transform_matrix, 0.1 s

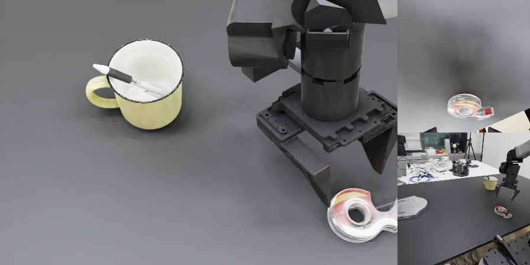R 366 13 69, -19 27 -94, -82 -58 0, 74. Camera 526 211 557, 3 -45 -89, -100 -7 0
matrix: 0.547 -0.815 -0.189 0.366 -0.769 -0.579 0.272 0.013 -0.332 -0.004 -0.943 0.069; gripper: 0.074

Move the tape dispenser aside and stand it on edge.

matrix: 0.552 -0.805 -0.216 0.352 -0.758 -0.593 0.272 0.027 -0.347 0.014 -0.938 0.044; gripper: 0.073
